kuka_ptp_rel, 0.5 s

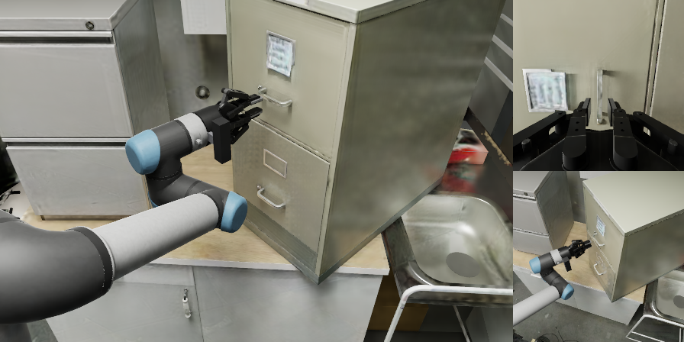R joints -207 -81 106 -205 -109 90, 609 -252 535, 70 -72 0, 0 0 -100, 24. Camera -208 -288 976, 79 3 -61, 4 -100 0

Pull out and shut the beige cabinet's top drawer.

PTP_REL {A1 -0.49, A2 1.58, A3 -1.85, A4 0.27, A5 0.47, A6 0.01}
GRIP(23.5)
